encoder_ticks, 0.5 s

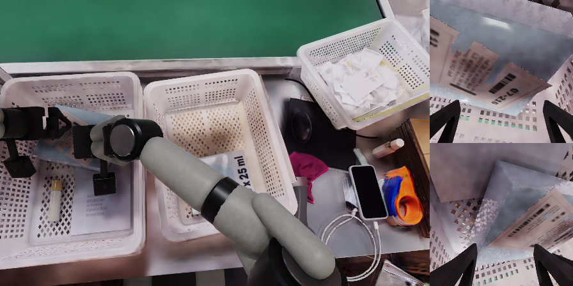R joints -49 10 -60 -72 -73 -33 -42, 523 105 153, 34 34 -88, -14 94 31, 56. L joints -69 20 -88 -35 -74 -37 7, 567 224 153, 36 -20 -91, 6 98 -19, 82. Camera 300 -105 726, 34 -9 -94, -6 -100 7
1489,2158,1370,1232,1217,1677,1573,56,1266,2275,1050,1649,1211,1622,2131,82

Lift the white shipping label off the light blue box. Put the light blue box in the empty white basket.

1509,2142,1370,1265,1178,1678,1628,56,1311,2280,1120,1645,1143,1628,2140,83
